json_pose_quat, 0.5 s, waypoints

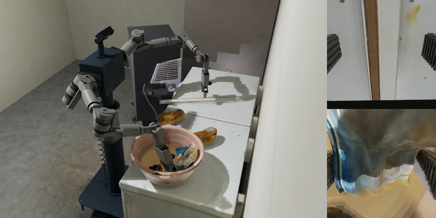R 560 -394 56, 31 2 -95, 78 -58 25, 70. L 531 484 59, 1 0 -100, 40 -92 0, 79. Camera 903 -1476 1269, -28 78 -56, 94 34 0
{"right": {"position": [0.560, -0.394, 0.056], "rotation": [0.065, 0.878, 0.452, 0.145], "gripper": 0.070}, "left": {"position": [0.531, 0.484, 0.059], "rotation": [0.001, -0.979, -0.203, -0.004], "gripper": 0.079}}

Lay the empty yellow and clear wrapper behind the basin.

{"right": {"position": [0.551, -0.390, 0.216], "rotation": [0.027, 0.861, 0.489, 0.136], "gripper": 0.029}, "left": {"gripper": 0.080}}
